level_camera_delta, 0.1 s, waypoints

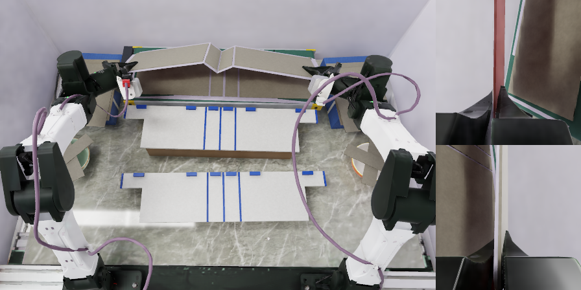R 244 710 543, -84 17 52, 14 -85 52, 2. L -235 721 570, 78 22 59, 16 84 -52, 2. Camera 914, 0 91 41, 100 0 0

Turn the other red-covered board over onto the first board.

R518530528511495497498 L496514514510501510498
